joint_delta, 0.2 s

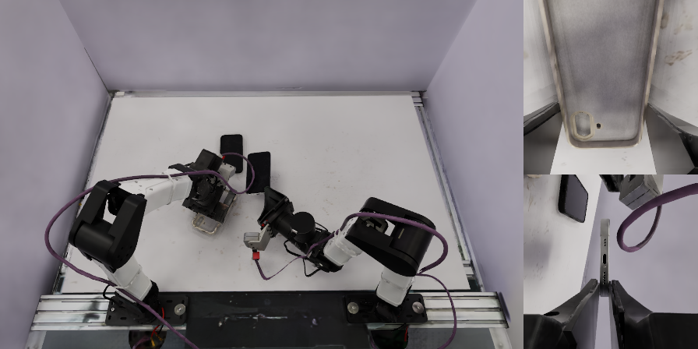R joints 55 102 22 68 11 -92, 286 -7 114, 70 69 -19, 8 19 98, 8. L joints -27 98 54 -30 2 -1, 269 161 21, 22 -15 -96, -44 -90 3, 75. Camera -165 3 966, 52 1 -86, -1 -100 -1

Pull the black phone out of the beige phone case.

R500500500500500500492 L501505507520488499460
